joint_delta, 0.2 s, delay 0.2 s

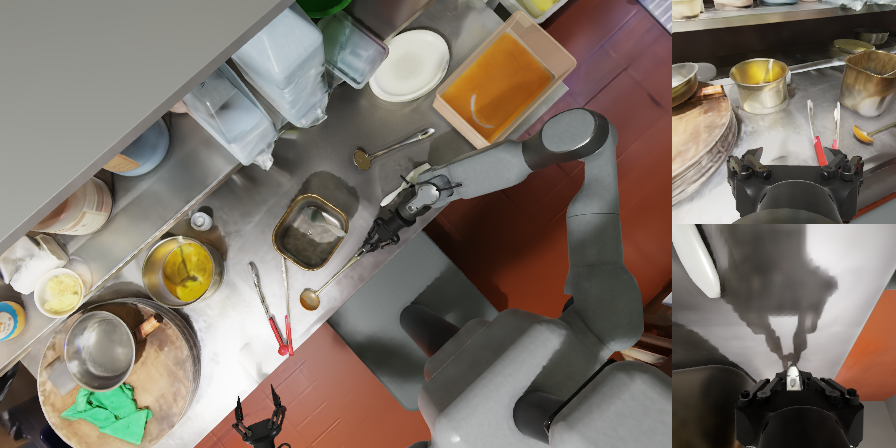R joints 22 45 -105 96 -123 -9 18, 367 -11 18, 0 75 -66, -100 0 -1, 19. L joints 97 -68 -89 -115 -6 29 72, 291 454 170, 75 -31 -58, -38 -93 0, 89. Camera 410 66 1319, 5 -5 -100, -67 -74 0

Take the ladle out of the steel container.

R498501498500499500499481
